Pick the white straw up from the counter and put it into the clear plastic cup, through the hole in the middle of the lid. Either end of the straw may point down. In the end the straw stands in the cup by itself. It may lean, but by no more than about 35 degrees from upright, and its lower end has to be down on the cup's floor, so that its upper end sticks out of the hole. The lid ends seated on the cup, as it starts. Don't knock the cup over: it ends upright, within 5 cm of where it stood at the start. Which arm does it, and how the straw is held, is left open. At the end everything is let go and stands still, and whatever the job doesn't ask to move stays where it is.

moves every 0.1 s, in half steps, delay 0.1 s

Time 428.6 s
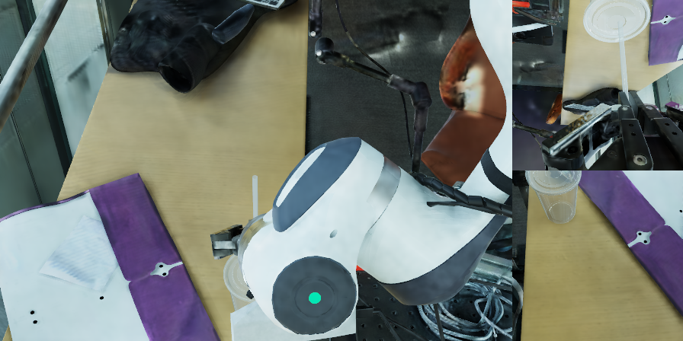C544 R499668397486563576401499483004e593550383

R512496500
R510498504
R509496505
R505494503
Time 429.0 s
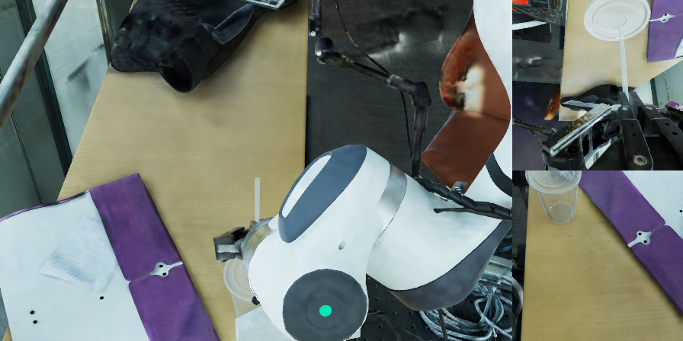C544 R499668397485562577402499482004e593550383

R503494502
R502494501
hold
hold
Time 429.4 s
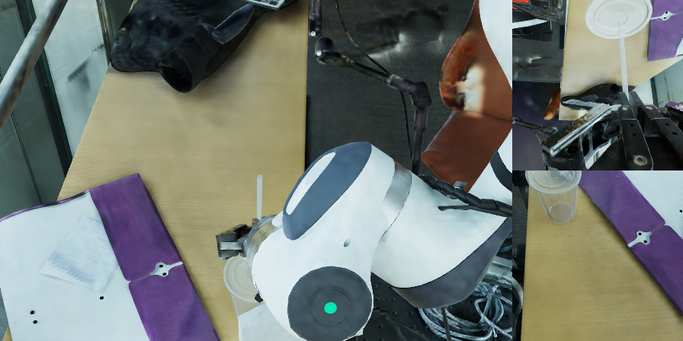C544 R500667397484561577402498482004e594550383

hold
R498504499
R498504499
R498504499
R498504499
R498504499
R498504499
R497508505
R495510511
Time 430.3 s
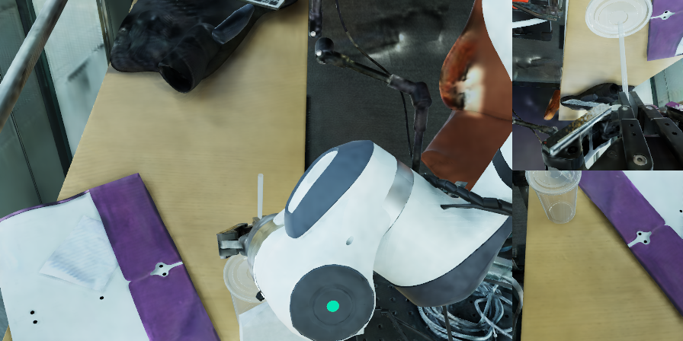C544 R500667397484561577402498481004e595550383

R494510517
R493510519
R491512518
R491514518
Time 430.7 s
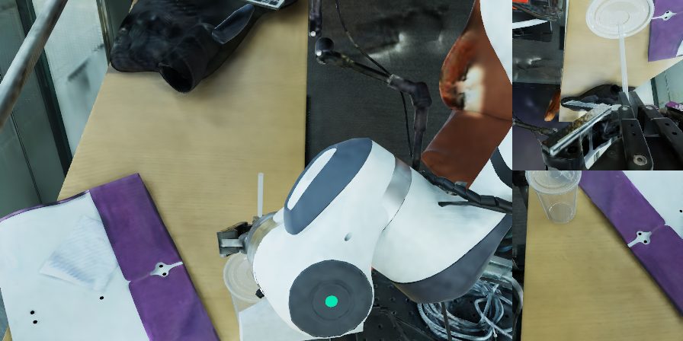C544 R500668398484562577402498482004e595550383

R491514515
R492516514
R492514509
R491512506
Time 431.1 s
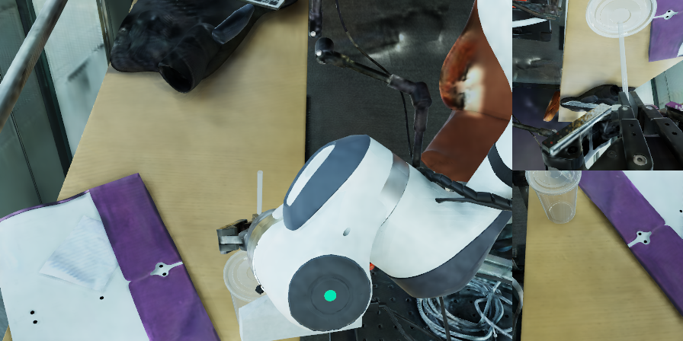C544 R500669400484562577402498481004e594550384

R492512505
R491510504
R492510505
R493508503
R493504500
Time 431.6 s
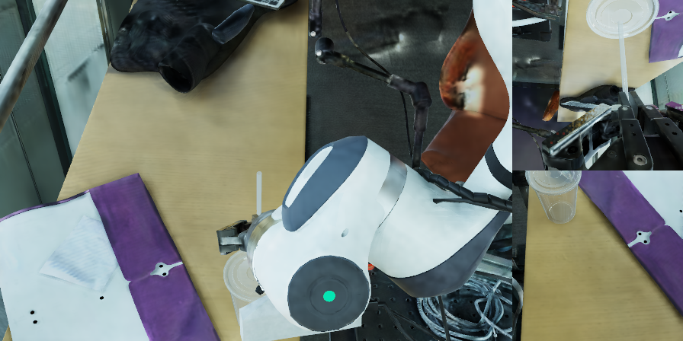C544 R500670401484562577402499481004e594550384

R492500498
R492498498
R495496497
hold
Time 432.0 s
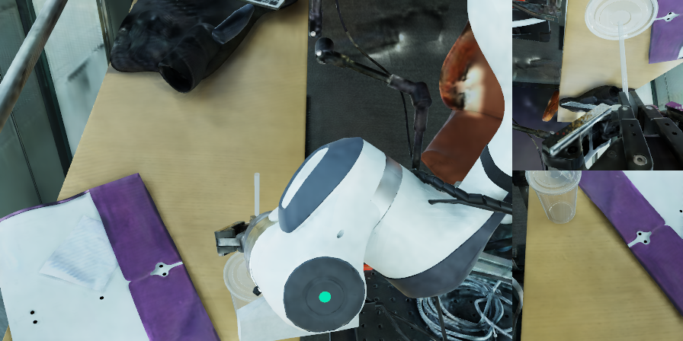C544 R499670401484562577402499481004e593550384

hold
hold
hold
R504504500
R504508500
